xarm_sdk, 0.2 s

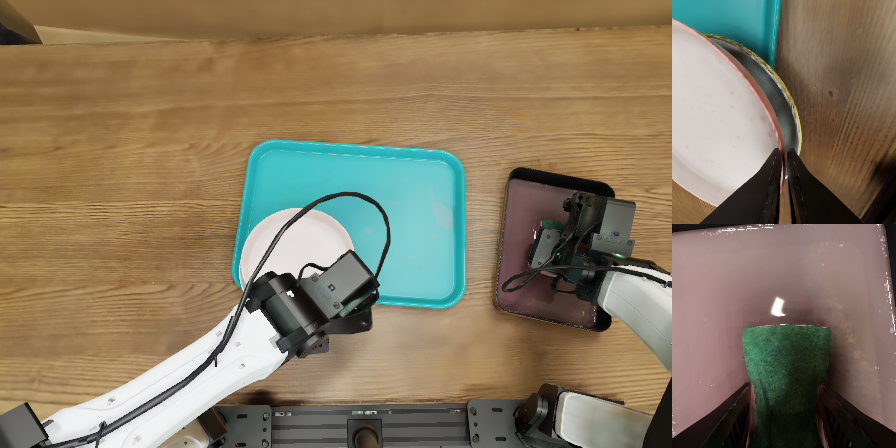R 277 -331 21, 40 -14 -90, -34 -94 0, 45. L 166 98 93, 20 7 -98, -97 -8 -21, 3. Camera 67 37 788, 33 1 -95, -2 -100 -2
right.set_servo_cartesian([277.1, -330.6, 21.2, -179.8, -25.4, -19.9])
right.set_gripper_position(425)
left.set_servo_cartesian([166.4, 97.8, 92.7, -167.9, 2.9, -84.8])
left.set_gripper_position(25)

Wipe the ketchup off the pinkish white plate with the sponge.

right.set_servo_cartesian([278.5, -330.2, 20.3, -180.2, -25.0, -19.2])
right.set_gripper_position(380)
left.set_servo_cartesian([160.4, 105.9, 75.6, -168.4, 3.4, -82.9])
left.set_gripper_position(0)
